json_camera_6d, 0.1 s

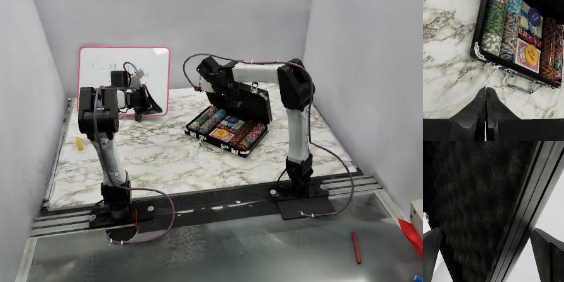R 108 -198 1400, 24 -5 97, 11 -99 -8, 85. L -203 -123 1378, 61 -9 79, 73 -31 -61, 0. Camera 928, 0 -78 -63
{"right": {"position": [0.108, -0.198, 1.400], "rotation": [-0.964, -0.121, 0.235, 0.106, -0.991, -0.077], "gripper": 0.085}, "left": {"position": [-0.203, -0.123, 1.378], "rotation": [-0.297, -0.947, 0.120, 0.733, -0.307, -0.606], "gripper": 0.000}}

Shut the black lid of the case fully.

{"right": {"position": [0.095, -0.174, 1.384], "rotation": [-0.956, -0.169, 0.240, 0.136, -0.979, -0.151], "gripper": 0.086}, "left": {"position": [-0.202, -0.127, 1.391], "rotation": [-0.378, -0.900, 0.217, 0.742, -0.435, -0.511], "gripper": 0.001}}
